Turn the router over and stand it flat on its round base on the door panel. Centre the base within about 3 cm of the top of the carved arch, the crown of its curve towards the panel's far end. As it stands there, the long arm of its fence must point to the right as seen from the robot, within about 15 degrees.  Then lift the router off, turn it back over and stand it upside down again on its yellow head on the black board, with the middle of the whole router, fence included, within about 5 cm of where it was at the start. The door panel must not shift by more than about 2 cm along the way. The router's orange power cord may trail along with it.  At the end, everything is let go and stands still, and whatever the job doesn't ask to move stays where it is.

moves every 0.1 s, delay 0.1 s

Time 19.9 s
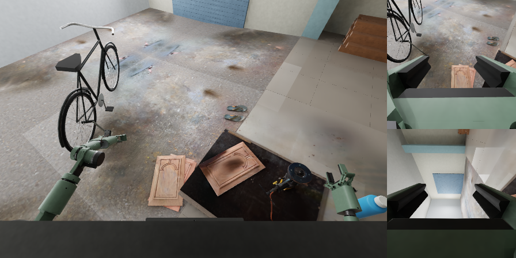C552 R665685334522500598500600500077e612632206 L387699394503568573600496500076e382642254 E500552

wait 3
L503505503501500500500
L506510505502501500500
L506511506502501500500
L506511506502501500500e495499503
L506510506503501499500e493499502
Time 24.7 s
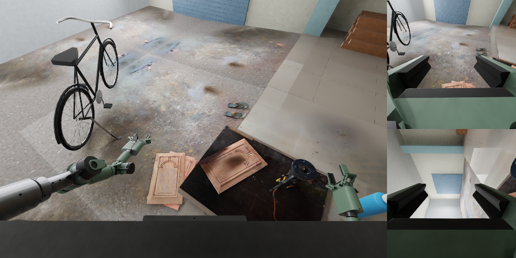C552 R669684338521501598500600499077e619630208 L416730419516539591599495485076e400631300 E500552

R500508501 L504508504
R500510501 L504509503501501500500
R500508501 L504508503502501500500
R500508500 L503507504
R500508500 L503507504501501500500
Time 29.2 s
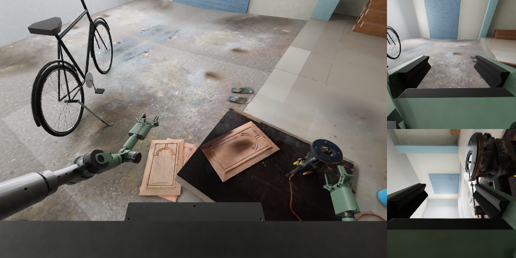C552 R666691335521501598500600500077e616636207 L431704434527516595596497473076e403631303 E500552

R500508501 L504506504501501499500
R500509501 L503507504502501499500
R500510500 L503508504
R500510500 L503508504502500500500
R501508501 L504508503
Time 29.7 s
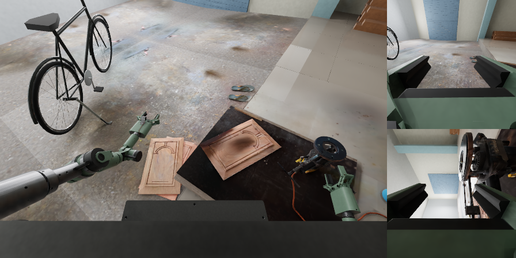C552 R664689335522501598500600499077e613633208 L433698439529514595596497471076e401628308 E500552

R501510500 L505509503501501500500
R500509501 L504507504502501500500
R500509501 L503507504
R501509500 L504508503501501500500
R500509501 L504507504
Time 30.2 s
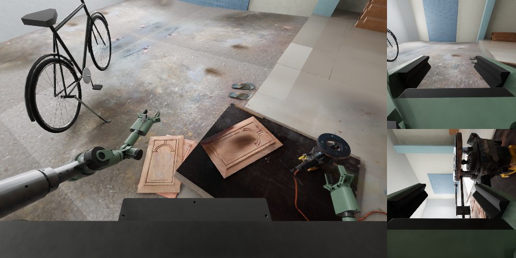C551 R669691339521501598500600500077e620636212 L438697442529511595596498471076e407630309 E500552

R500510501 L504508504502501500500
R501509500e504514492 L504508504e503518500
R500509500 L504508504502500500500
R500510500 L504508504
R500510501 L503508503501501500500
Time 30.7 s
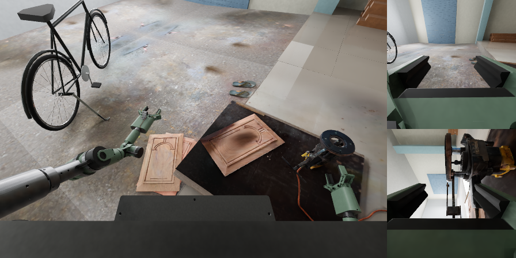C552 R665688334522501598500600500077e615633207 L437690441531508595595499469076e403626308 E500552

R500508501 L503507504502501500500
R500509500 L503507504
R500509501 L504508504501501499500
R500509501 L503504506e505521495
R500511500 L503508504502501500500e509526490
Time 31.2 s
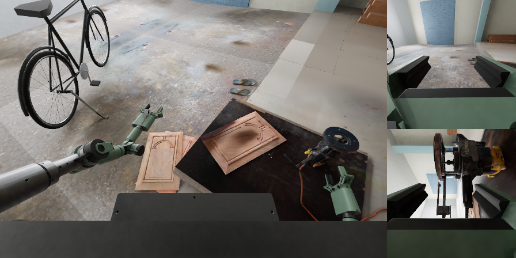C552 R668689336521501598500600499077e619633209 L441686445532506595595499468076e406624312 E500552

R500509501 L503508503
R500507501 L503508503501500500500
R500503501 L502504502
R500503500 L502504502501500500500
R500502501 L502504502e498505506
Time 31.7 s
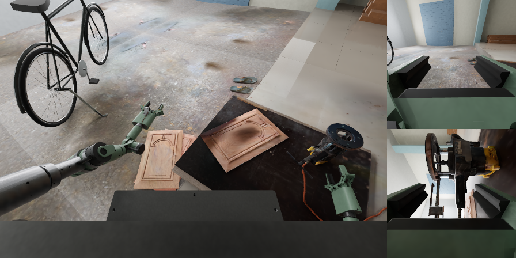C552 R665685334521501598500600499077e616630206 L440680443533504594594500467076e405623308 E500552

R500504501 L502506502501501500500e498507505
R499502501 L502504502
R500502500 L502504502
R500500501 L502503502501500499500e498503507
R500501501 L501503502
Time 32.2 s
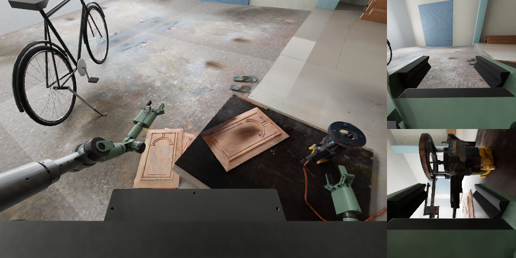C552 R664688337521501598500600499077e614632209 L441681447534503594594500466076e403622314 E500552

R500500501 L501503502
R500498501 L501502502
R500500500 L500503502501500500500
R500499501 L501502501
R500499501 L501503501
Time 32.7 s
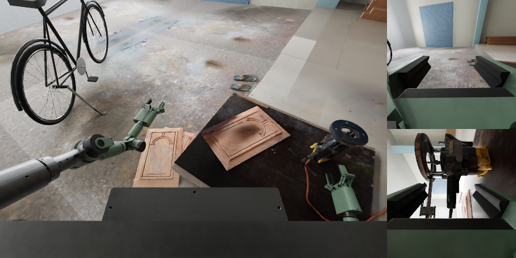C552 R667684339522501598500600499077e617629210 L444675450534502594594500466076e405618318 E500552

R500499501 L501502501
R500499500 L501503501501501500500
R499499500 L501503501
R500500500 L501503502
R500499501 L501502502
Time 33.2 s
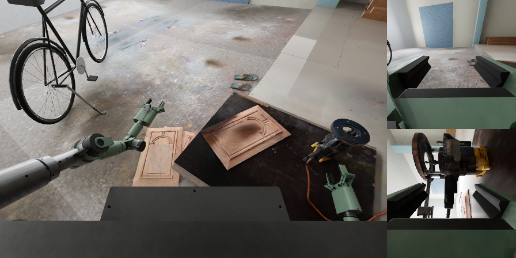C552 R668684334521500598500600500077e618630205 L445675445534501594594500466076e406618312 E500552

R500499501 L501503501501500500500
R500496501
R500495501
R500495501
R500495500
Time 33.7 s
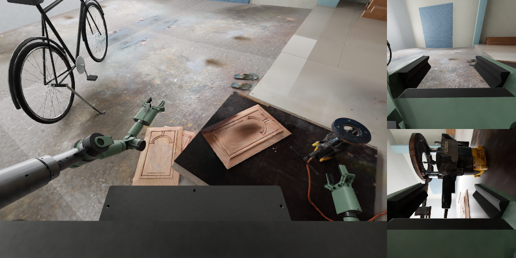C552 R667686338520500598500600499077e619631209 L443676447533501594594500467076e405620314 E500552

R500496500
R500498500
hold
hold
hold
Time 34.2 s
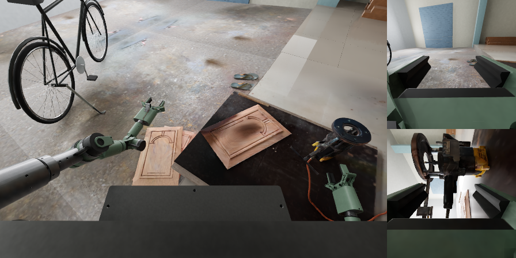C552 R667685338520500598500600500077e619631208 L443676447533501594594500467076e405620314 E500552

R500500506
R500500512
R499500515
R499500515
R500500515
R500501514
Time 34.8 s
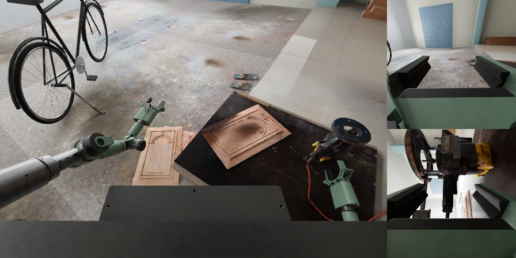C552 R666685344520501598500600500077e619633211 L443676447533501594594500467076e405620314 E500552

R500501514
R500500514500501500500
R500500514
R500500513
R500500513
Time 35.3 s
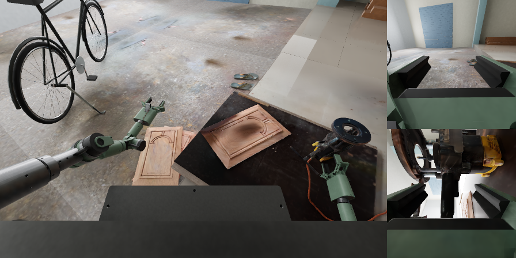C552 R666685351521500598499600500077e619635216 L443676447533501594594500467076e405620314 E500552

R500500512
R500500510
R500500509
R500500508
R500500507
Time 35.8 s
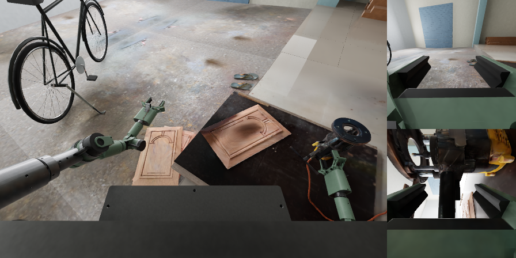C552 R666685357521500598499600500077e620636220 L443676447533501594594500467076e405620314 E500552

R500500507
R500500505
R499500505
R500501505
R500500505
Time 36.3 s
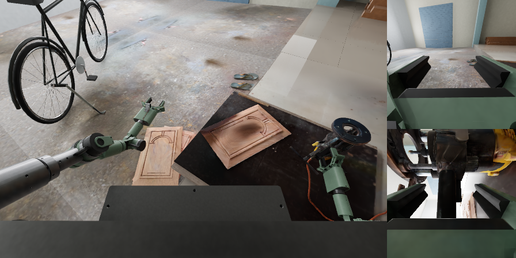C552 R666685360521500598499600500077e620637222 L443676447533501594594500467076e405620314 E500552

R500500504
R500500504
R500500504
R500501504
R500501505
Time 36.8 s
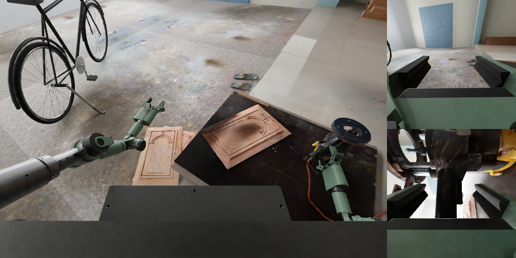C552 R666685362521500598499600500077e621637224 L443676447533501594594500467076e405620314 E500552

R500500505
R500500504
R500500504
R500500504
R500501502
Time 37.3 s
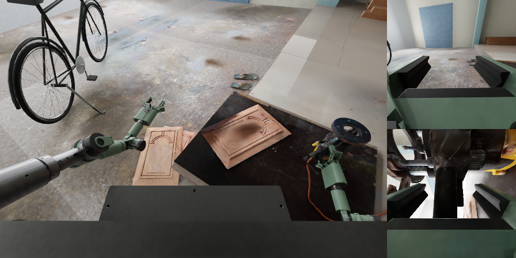C552 R666685364521500598499600500077e621638226 L443676447533501594594500467076e405620314 E500552

hold
hold
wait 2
R501500502
R503501503
R502500502500500500460
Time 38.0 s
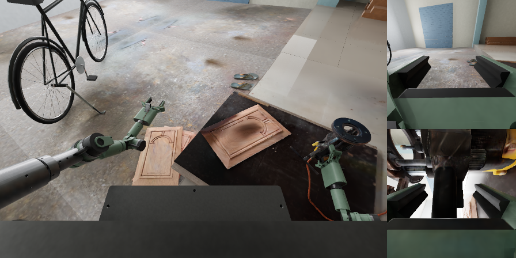C552 R667685365521500598499600500077e621638226 L443676447533501594594500467076e405620314 E500552

R500500500500500500460
R500500500500500500460
R500500500500500500460
R500501500500500500460
R500501500500500500460
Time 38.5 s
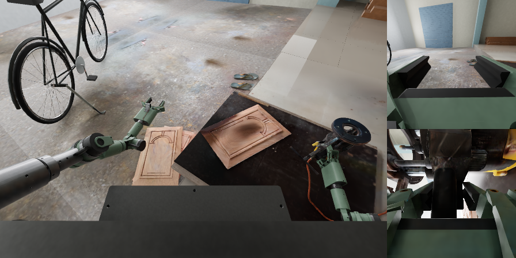C552 R667685365521500598500600500043e621638227 L443676447533501594594500467076e405620314 E500552

R500500500500500500460
R500497500
R500495500501500498490
R500494500
R500494500501500497490
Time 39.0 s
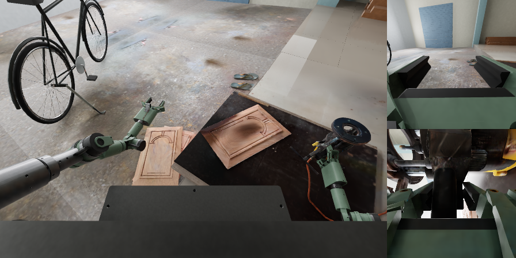C552 R667685366521501598500600499043e621638227 L443676447533501594594500467076e405620314 E500552

R500493500501500497490
R499492501502500496490
R499491500502500496490
R499490501501500495490
R499490501501500496490
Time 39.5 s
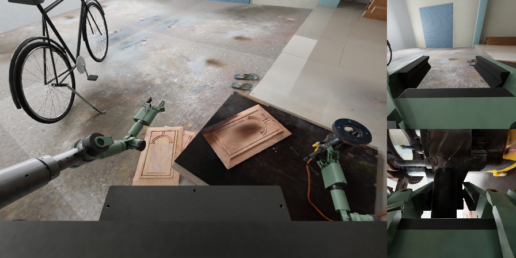C552 R667685364522501598500600499043e620638226 L443676447533501594594500467076e405620314 E500552

R499488501501500496490
R500487501501499496490
R500486501501499495490
R499484502501500495490
R499482502500500495490
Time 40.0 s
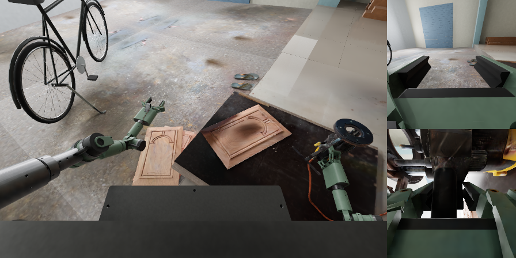C552 R667683364522502598498600499043e620637223 L443676447533501594594500467076e405620314 E500552

R499486502500500495490
R499492501501499495490
R499493501501499495490
R499493502501500495490
R499493502501500494490
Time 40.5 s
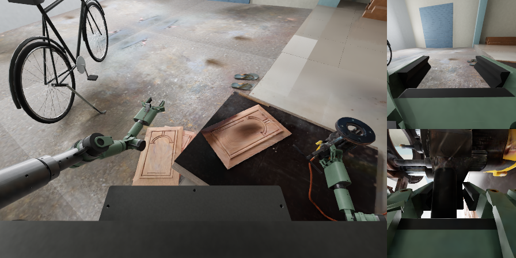C552 R667681363522502597498600498043e621636222 L443676447533501594594500467076e405620314 E500552

R499492502501500494490
R499492502501499494490
R499493502501499495490
R499492502501500495490
R499492502501500495490
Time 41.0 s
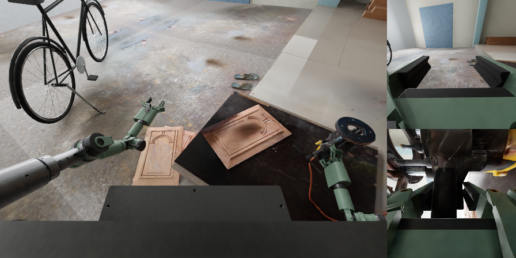C552 R667681364522502597498600499043e621637222 L443676447533501594594500467076e405620314 E500552

R499493502501500495490
R499493502501499495490
R499492502501499495490
R499492502500500495490
R499493502500500494490
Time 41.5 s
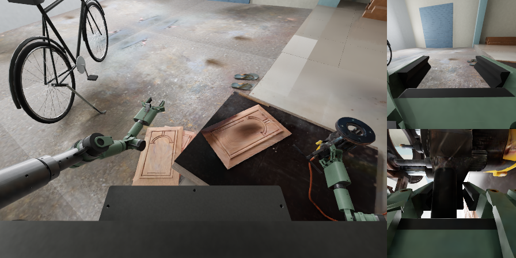C552 R667681364522502597498600499043e621637222 L443676447533501594594500467076e405620314 E500552

R499493502501499494490
R499493502501499495490
R499492502501500495490
R499492502501500495490
R499493502501500495490
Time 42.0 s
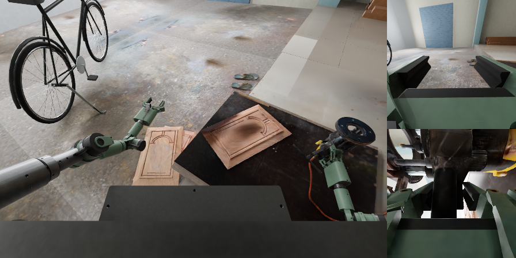C552 R667681364522502597498600498043e621636222 L443676447533501594594500467076e405620314 E500552

R499493502501500494490
R499492502501499494490
R499492501501499495490
R499493501501500495490
R499493502501500495490
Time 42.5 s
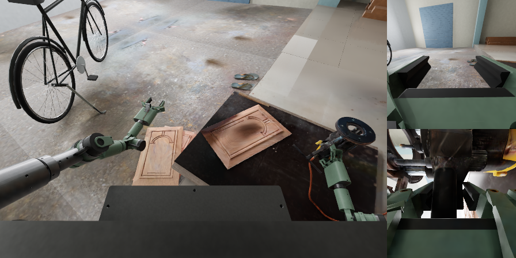C552 R667681364522502597498600499043e621636222 L443676447533501594594500467076e405620314 E500552

R499492502501499495490
R499492502501499494490
R499493502501500495490
R499493502501500495490
R499493502500500494490
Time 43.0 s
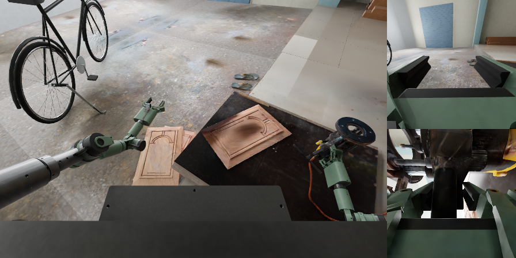C552 R667681364522502597498600499043e620637222 L443676447533501594594500467076e405620314 E500552

R499493502500500494490
R499493502501499495490
R499492502501499495490
R499492502501500495490
R499493502501500494490
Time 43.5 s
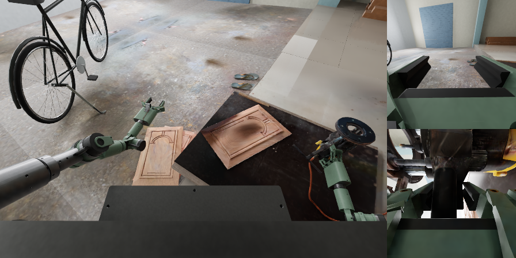C552 R667681364522502597498600498043e621636222 L443676447533501594594500467076e405620314 E500552

R499493502501499494490
R499492502501499495490
R499492502501500495490
R499493501501500495490
R499493502501499495490
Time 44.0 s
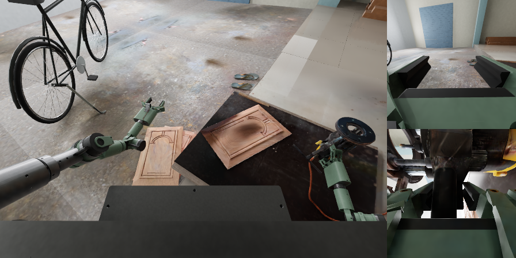C552 R667681364522502597498600499043e620637222 L443676447533501594594500467076e405620314 E500552

R499492502501499494490
R499492502501500494490
R499492502501500495490
R499493502501500495490
R499493502501500495490
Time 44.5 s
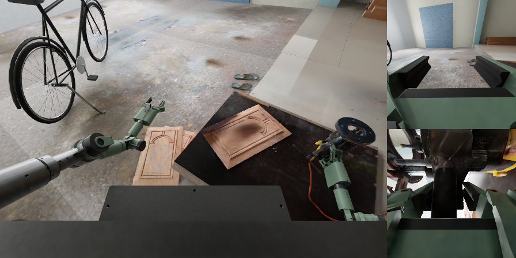C552 R667681364522502597498600499043e620637222 L443676447533501594594500467076e405620314 E500552

R499492502500499495490
R499492502500499495490
R499493502501500495490
R499493502501500494490
R499492502501500494490
R499492502501499494490
